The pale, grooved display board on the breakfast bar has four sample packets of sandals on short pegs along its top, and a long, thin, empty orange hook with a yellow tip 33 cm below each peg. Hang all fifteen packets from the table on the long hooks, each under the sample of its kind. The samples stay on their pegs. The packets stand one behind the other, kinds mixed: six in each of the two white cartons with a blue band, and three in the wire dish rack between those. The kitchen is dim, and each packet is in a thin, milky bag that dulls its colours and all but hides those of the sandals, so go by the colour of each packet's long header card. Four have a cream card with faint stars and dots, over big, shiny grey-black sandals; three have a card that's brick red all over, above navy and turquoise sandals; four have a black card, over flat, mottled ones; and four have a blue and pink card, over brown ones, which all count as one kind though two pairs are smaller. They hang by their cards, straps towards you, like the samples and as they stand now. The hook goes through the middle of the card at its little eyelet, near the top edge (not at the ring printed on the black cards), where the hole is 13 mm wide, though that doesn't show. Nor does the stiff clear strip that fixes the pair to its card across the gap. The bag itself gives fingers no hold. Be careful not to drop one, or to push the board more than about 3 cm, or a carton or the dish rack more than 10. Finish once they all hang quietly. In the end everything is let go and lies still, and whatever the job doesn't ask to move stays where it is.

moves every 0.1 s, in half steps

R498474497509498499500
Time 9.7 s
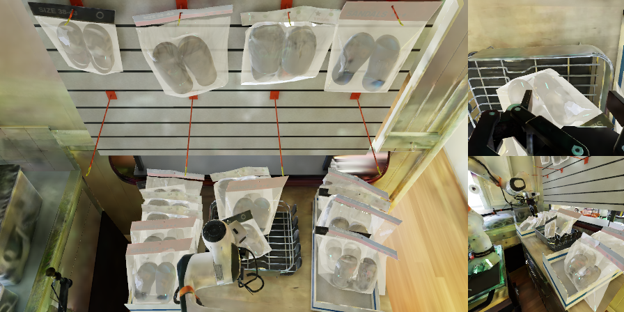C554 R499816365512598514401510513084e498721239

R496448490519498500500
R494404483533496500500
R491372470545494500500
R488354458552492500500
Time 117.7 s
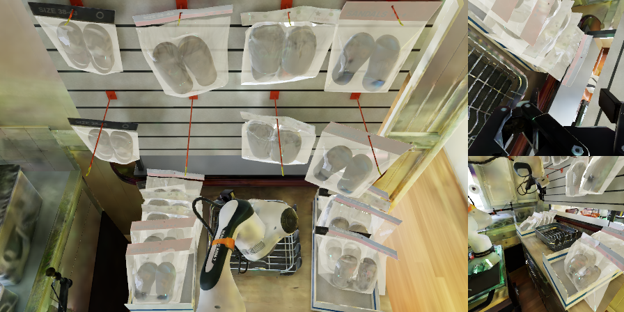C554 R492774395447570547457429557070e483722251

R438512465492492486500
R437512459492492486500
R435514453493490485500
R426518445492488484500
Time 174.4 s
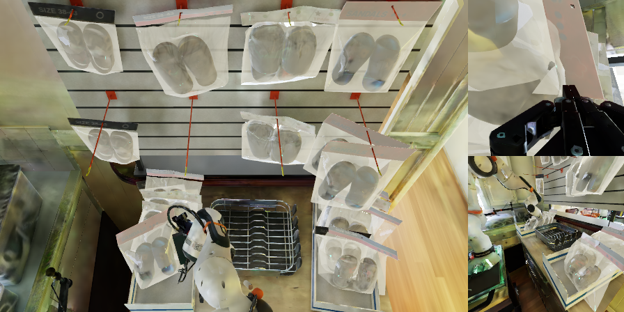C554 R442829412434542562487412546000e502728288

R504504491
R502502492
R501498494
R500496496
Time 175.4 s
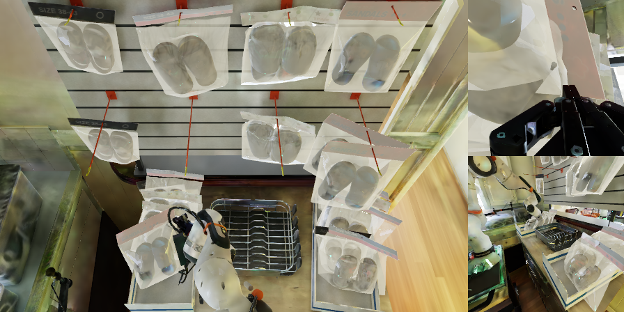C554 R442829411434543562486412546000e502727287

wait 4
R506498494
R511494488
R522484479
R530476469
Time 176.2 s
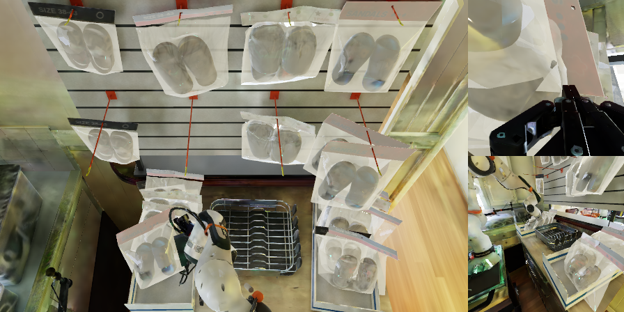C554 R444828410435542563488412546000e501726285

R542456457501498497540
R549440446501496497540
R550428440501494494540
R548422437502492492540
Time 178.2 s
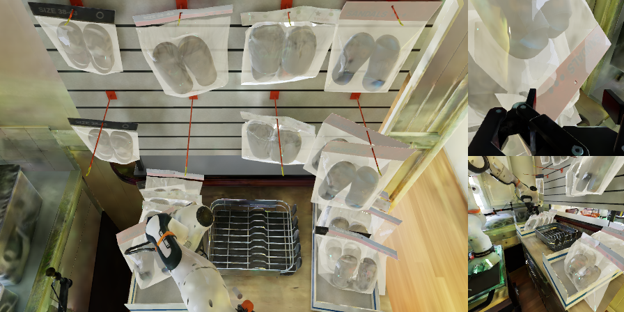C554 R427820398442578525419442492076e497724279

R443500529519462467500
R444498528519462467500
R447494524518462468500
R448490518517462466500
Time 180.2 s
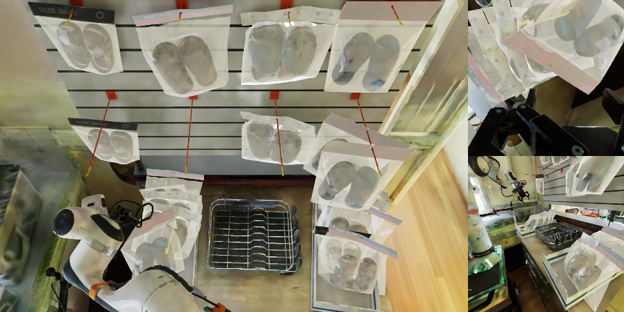C554 R408784382520589540448544427076e486725276

R490426495515482467500
R488458507507486481500
R491482520504490491500
R494494528501490494500
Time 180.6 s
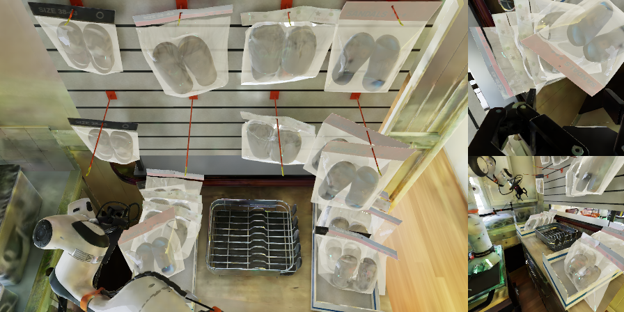C554 R407777379526585545454552428076e484725274

R493496526500490496500
R492498524500490496500
R490500522498492497500
R489502516
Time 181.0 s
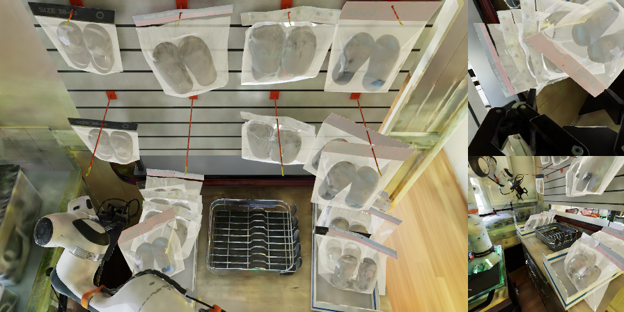C554 R407777381526585546458553427076e484725275

R489502509
R492500503
R496498498
R500496496
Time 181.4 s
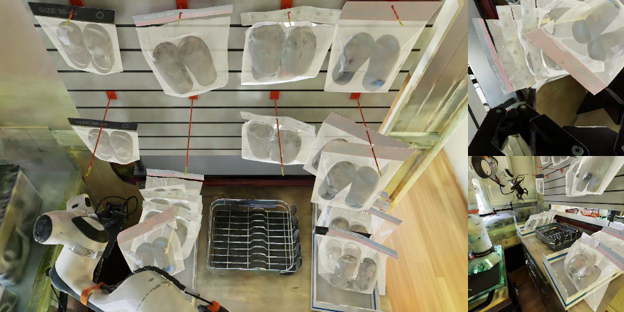C554 R406777382526585546459553426076e483726277

R502498496
R503498498
R503500498
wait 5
R501516497504494495500
R498532497506486491500
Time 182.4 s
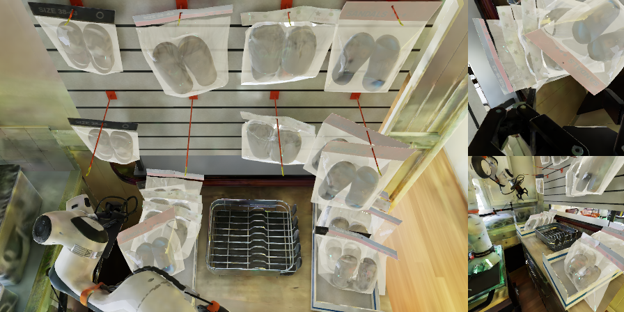C554 R406777382527585546460553426076e483726277

R493560493512474485500
R487578491515464483500
R488588489518458479500
R492592486518456477500
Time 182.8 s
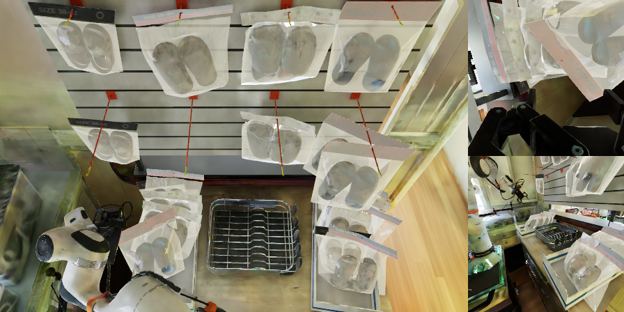C554 R403788382526579555477561424076e483725276

R492590484518454477500
R493590481518454477500
R493588481518454479500
R492588479518454479500
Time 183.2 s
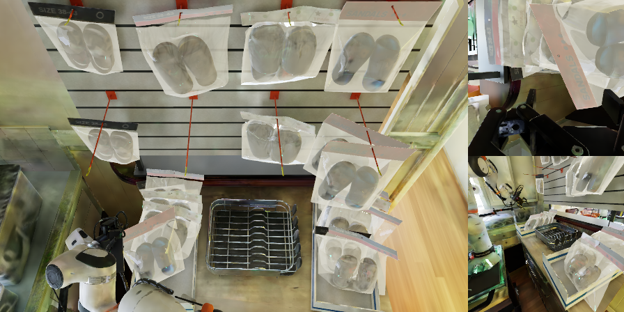C554 R401802382522570568503569428076e484725274

R496560482511468488500
R496554482510472489500
R493548485512474493500
R492548486510474494500
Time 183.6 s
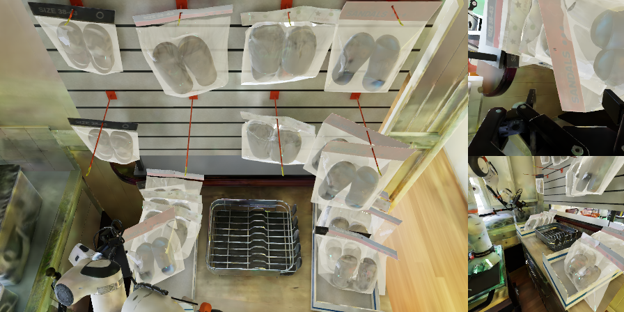C554 R401811380518564575521572434076e484725274

R493540488506482499500
R493538488504486500500
R489534490506486501500
R487536491504486502500
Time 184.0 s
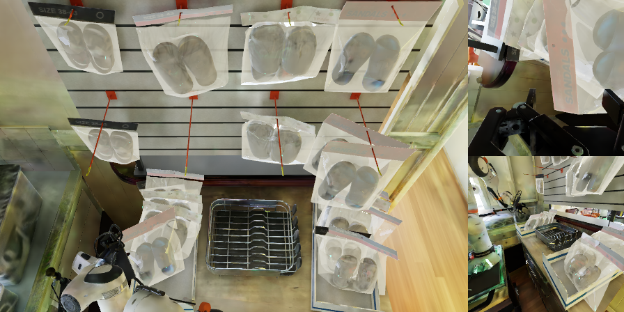C554 R401815380515560578530573438076e484725274

R486538490502488503500
R487536491502490503500
R487534491500490504500
R486534490500490504500
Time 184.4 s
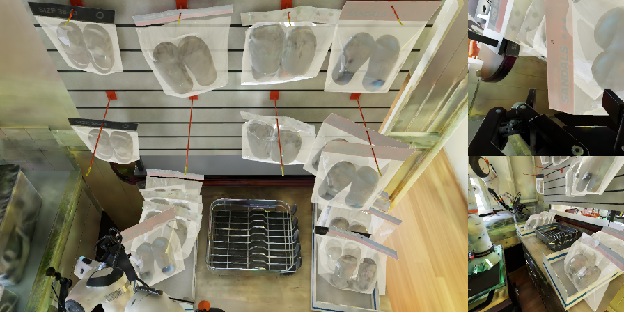C554 R400818379513558580536573442076e484725275

R486532490500490504500
R486526490499492506500
R487522491498496508500
R487516491498498508500
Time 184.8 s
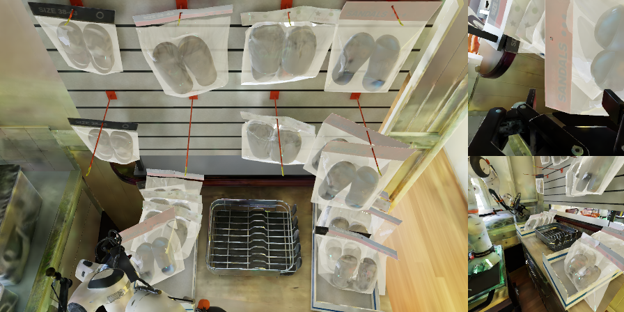C554 R400820379511557581538573443076e483725276

R487514491498498508500
R489514490498498508500
R489514490498498508500
R490512492497498507500
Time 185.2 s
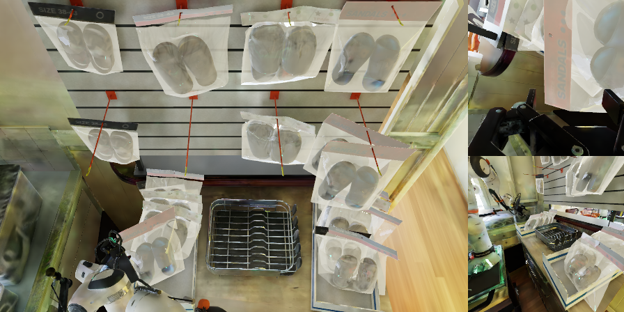C554 R399821379510558581537573443076e483725276

R495510496
R499504498
hold
hold
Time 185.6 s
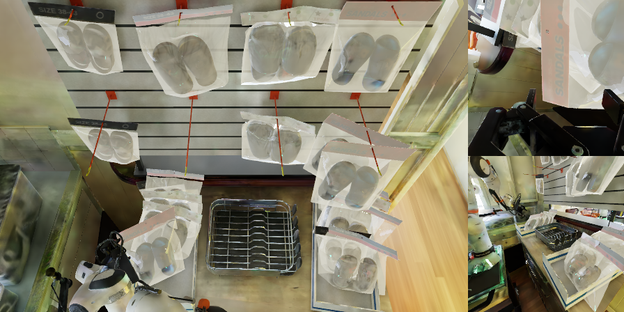C554 R399822378508559581536573443076e483725276

hold
hold
R496508517501502497500
R491520534501504494500
R485534559502506492500
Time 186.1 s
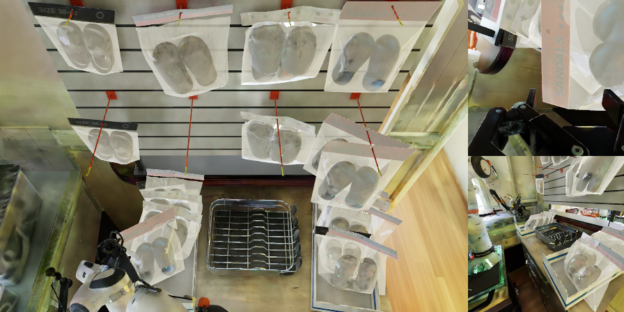C554 R399823380509558581537573443076e483726278

R478546578503510489500
R475542570501510490500
R480544569500508493500
R484540564500506493500
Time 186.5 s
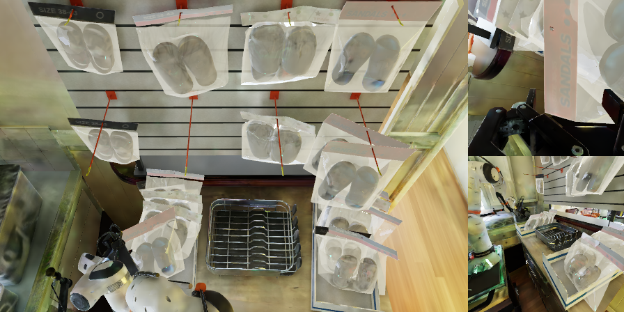C554 R397830389513558581538572442076e479731288

R490530556501504494500
R496524550501504494500
R496520543501504494500
R497516537
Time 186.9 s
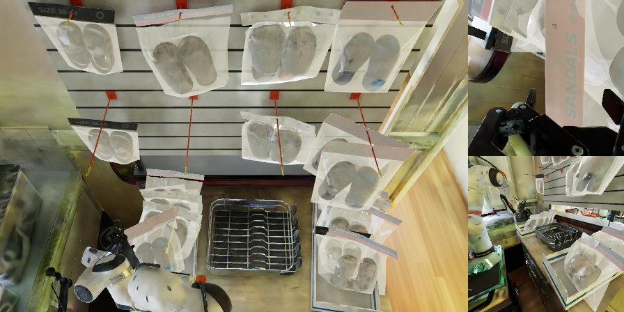C554 R397834395514558580538572442076e478735294

R497514533
R495510527
R496508524
R496506524
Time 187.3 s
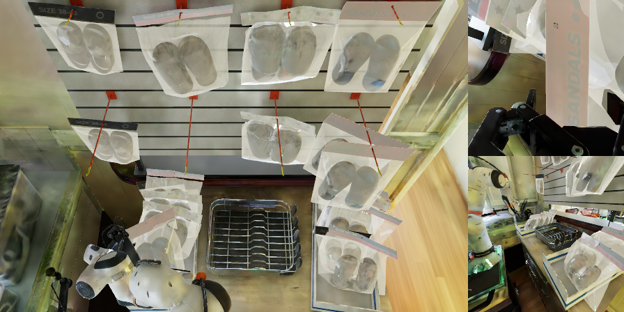C554 R398836398514558580538572442076e477737296

R498506523
R499508524
R497506521
R496504517
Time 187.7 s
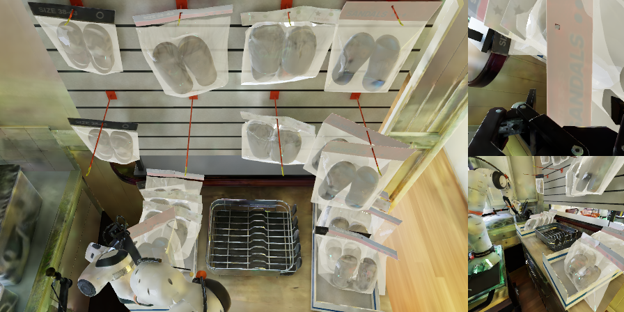C554 R398837400515557581538572442076e477738298

R493500511
R494498509
R495498508
R495498508
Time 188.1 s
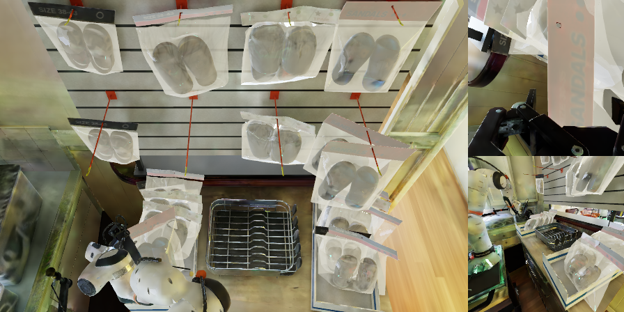C554 R398838401515557581538572442076e477739298

R497498507
R499500506
hold
hold
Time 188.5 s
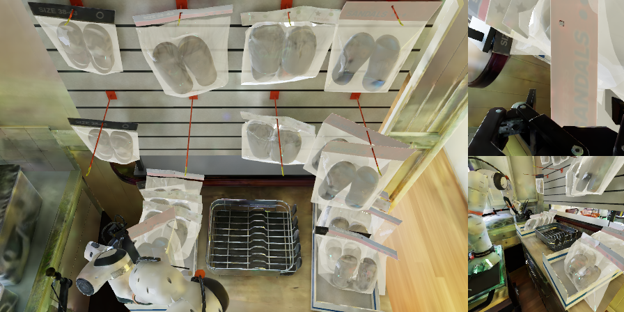C554 R397838402516557581538572442076e476739299

hold
hold
hold
hold
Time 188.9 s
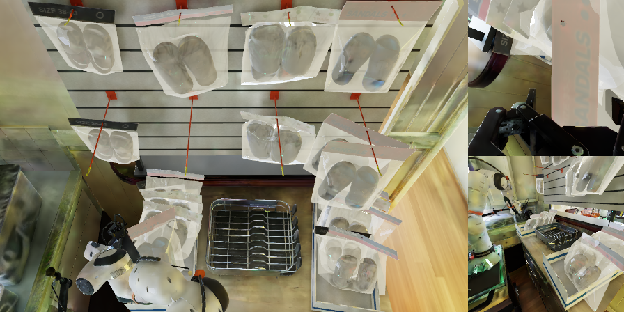C554 R397838402516557581539572442076e476740299

R502498499500500500460
R502498499500500500460
R502498499500500500460
R502498499500500500460
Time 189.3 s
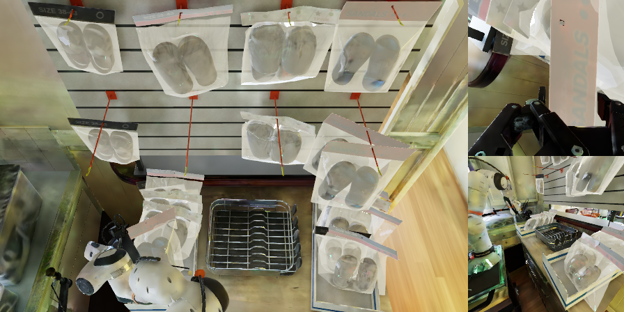C554 R397838402516557581539572442053e476740299

R502498499500500500460
R501498497500500500460
R501498497500500500460
R501498497500500500460
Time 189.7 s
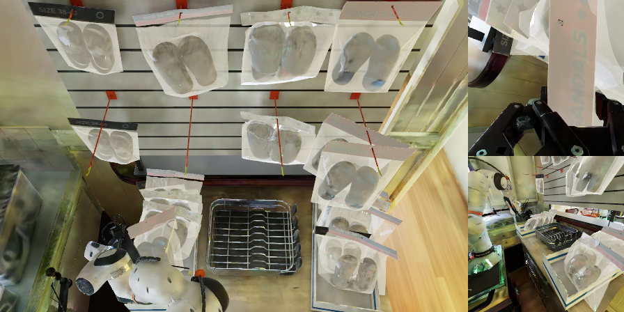C554 R397838402516557581539572442051e476739299

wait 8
R501482497
R502466496
R502438492501500502490
R501418487
R500406474510496508490
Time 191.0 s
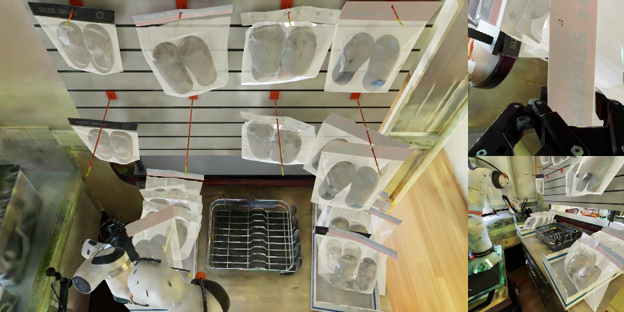C554 R397830402516556581538573443051e477737295

R503406463517496513490
R504412446527494521490
R504418434534492528490
R503420425540490534490
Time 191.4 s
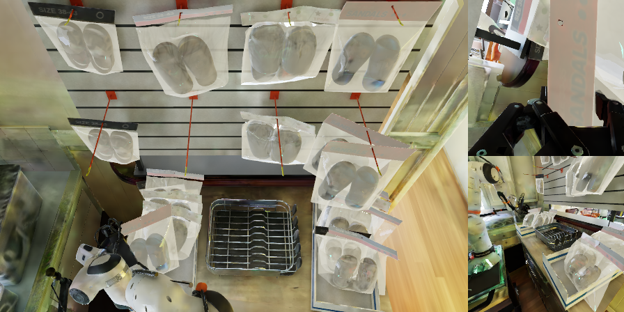C554 R396817396511546588533582454051e480730286

R501420419542490537490
R494416414544488541490
R490414412545488542490
R488412413545488542490
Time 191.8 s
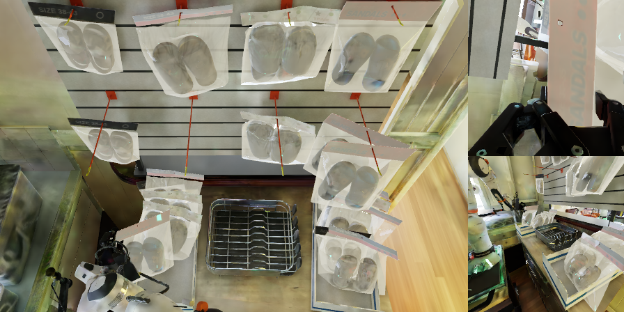C554 R395805385500527596520594474051e483725273

R493410417543490539490
R499400427539488532490
R504388439535488530490
R507372451528486522490
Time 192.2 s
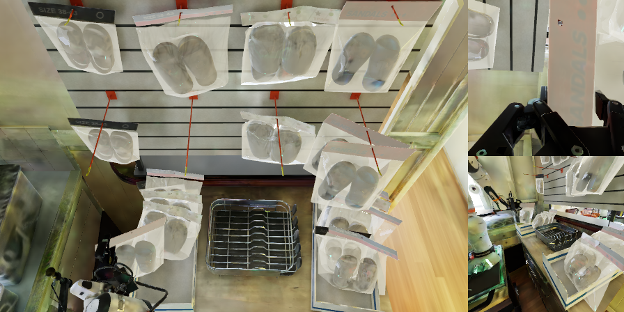C554 R394792375493509599506599491051e487722261

R507360458523484518490
R507350465516480511490
R508344471510478508490
R523350481505480504490
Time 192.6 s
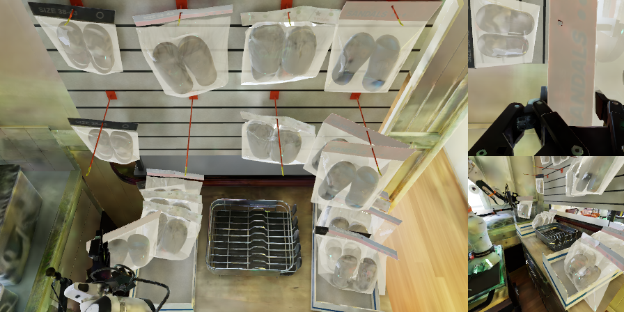C554 R394770370485501599499600499051e493720247

R535356485504484500490
R528402492503490498490
R517446497501494497490
R503486501
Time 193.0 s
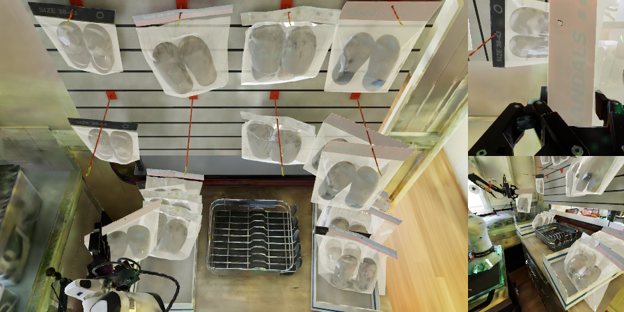C554 R399754368481498598498600502051e499721237

R498506504495498496490
R497510507495498496490
R497510507
R497506507
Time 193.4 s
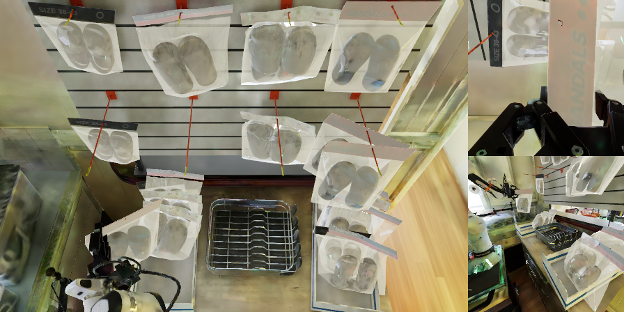C554 R399755368480500598499600500051e499721236

R496502505
R494498501
R493496500
R493496500
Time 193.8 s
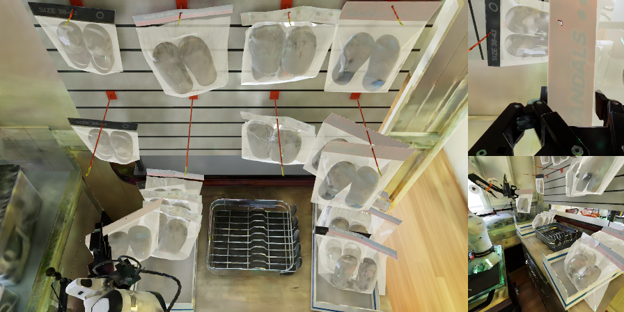C554 R399755369480500598500600500051e498721236

R496496500
hold
hold
hold
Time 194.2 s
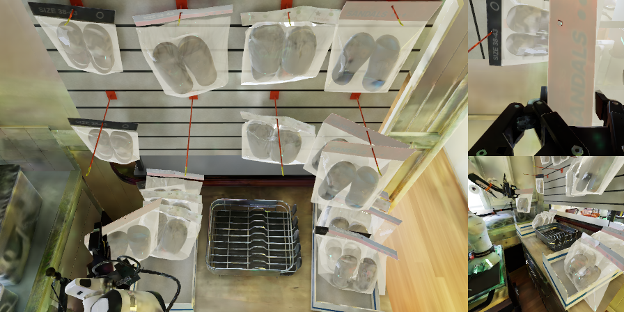C554 R398755369480500598500600500051e498721236

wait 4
R523474500500502500490
R548446498500504500490
R576434497502508499490
R595430493503512501490
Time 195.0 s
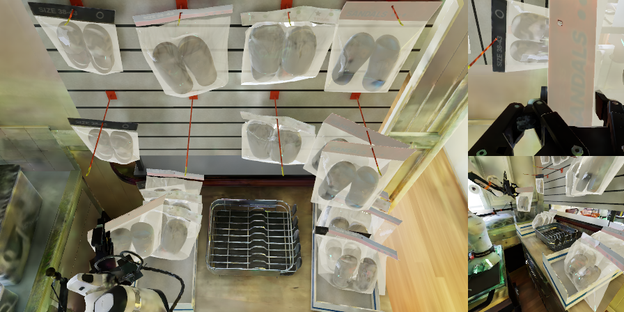C554 R403749370482501598500600499051e500722234

R596444487503512501490
R604462485503514501490
R610478483502516499490
R617486483502518499490
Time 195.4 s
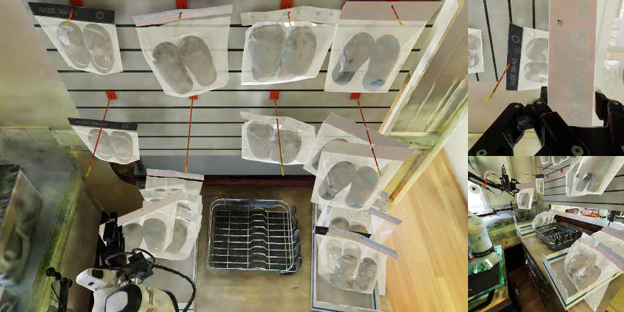C554 R416742371489500599500600500051e503724226

R595492483502514499490
R595492483502516499490
R601490484500516500490
R612490487500518500490
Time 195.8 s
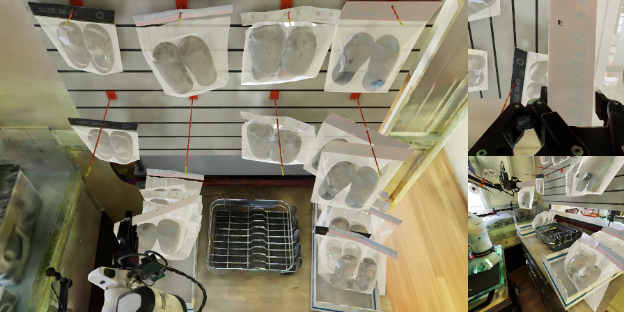C554 R428740371496500600500600500051e505726220

R593492487501516502490
R595492486501516502490
R598492483501516502490
R609490486500518500490
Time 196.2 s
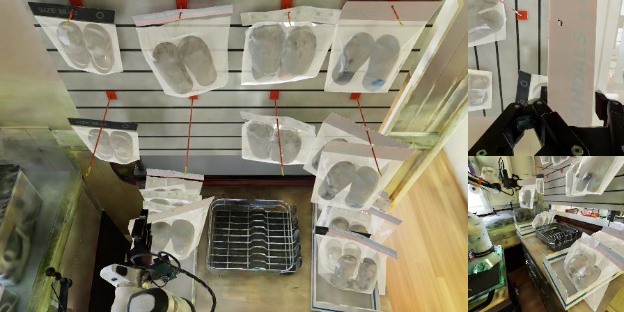C554 R440737371504500600500600500051e506729215

R592494485500514500490
R594494484500514500490
R596496485500516500490
R607494487500518500490
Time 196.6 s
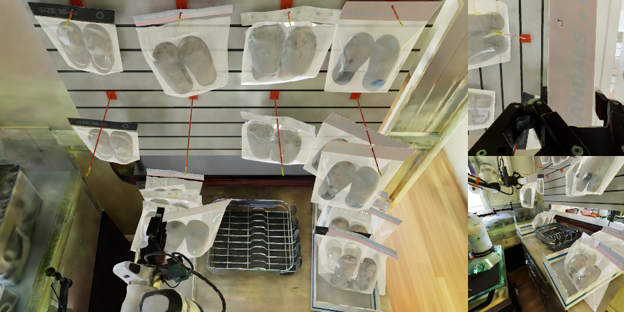C554 R452735371512500599500600500051e507732211

R589498487500514500490
R591498488501514502490
R594498488501514502490
R604496489500514500490
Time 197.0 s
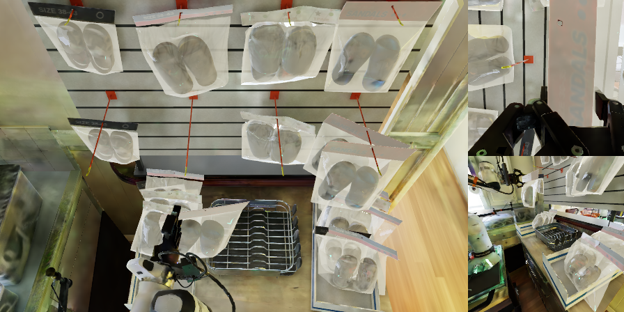C554 R465733371519500598500600500051e507734207

R585500489500512500490
R587500488500510500490
R590500489500510500490
R601498491500512500490
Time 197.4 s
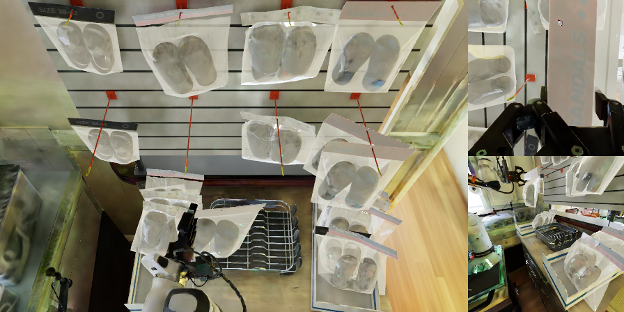C554 R477731372525500597500600500051e506735205

R584500490500510500490
R584502490500510500490
R587502493500508500490
R598502495502510499490
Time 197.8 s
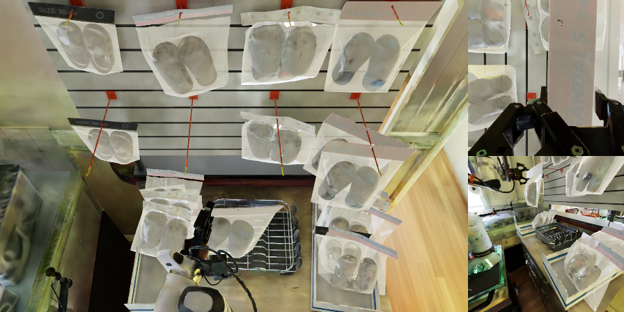C554 R489729372531501595499600500051e506736203

R579502495502508499490
R579504495502506499490
R582502496502506499490
R593500498502506499490
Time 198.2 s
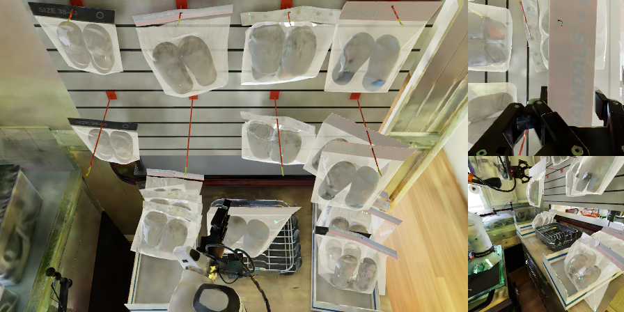C554 R501728373535500594499600500051e505737203

R576500497
R575498500502506499490
R579496502
R590494508502506499490
